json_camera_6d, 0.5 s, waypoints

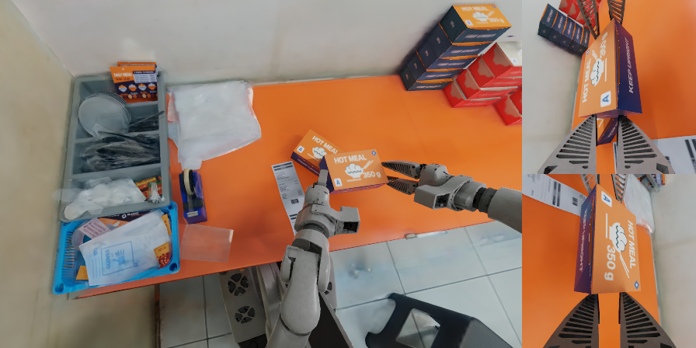R 380 -10 742, -48 -27 83, -8 -93 -35, 35. L 188 14 720, 31 -48 82, 4 87 49, 35. Base. Camera 774, 9 -38 -92
{"right": {"position": [0.380, -0.010, 0.742], "rotation": [-0.874, 0.232, -0.427, -0.077, -0.934, -0.350], "gripper": 0.035}, "left": {"position": [0.188, 0.014, 0.720], "rotation": [0.951, 0.115, -0.287, 0.044, 0.869, 0.493], "gripper": 0.035}, "base": [0.000, 0.000, 0.000]}

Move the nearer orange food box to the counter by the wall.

{"right": {"position": [0.349, -0.109, 0.791], "rotation": [-0.864, 0.251, -0.437, -0.087, -0.928, -0.362], "gripper": 0.036}, "left": {"position": [0.159, -0.088, 0.759], "rotation": [0.966, 0.091, -0.243, 0.040, 0.874, 0.484], "gripper": 0.036}, "base": [-0.001, 0.001, -0.001]}
